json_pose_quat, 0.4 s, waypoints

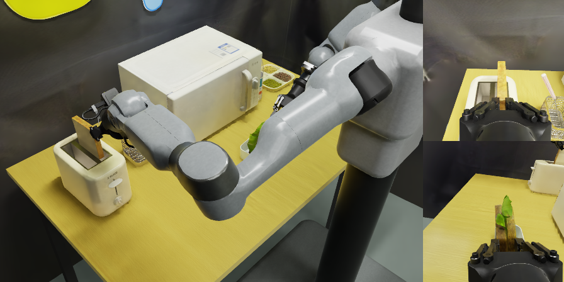R 371 -51 100, -4 87 -48, 98 12 14, 29. L 614 485 229, 76 3 -64, 4 -100 0, 12. Camera -313 924 1018, 54 -54 -64, -70 -71 0
{"right": {"position": [0.371, -0.051, 0.100], "rotation": [0.338, -0.543, -0.668, -0.380], "gripper": 0.029}, "left": {"position": [0.614, 0.485, 0.229], "rotation": [0.008, -0.907, -0.019, -0.421], "gripper": 0.012}}

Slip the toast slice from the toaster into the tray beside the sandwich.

{"right": {"rotation": [0.337, -0.544, -0.669, -0.379], "gripper": 0.000}, "left": {"position": [0.588, 0.465, 0.280], "rotation": [-0.013, -0.907, 0.031, -0.420], "gripper": 0.000}}
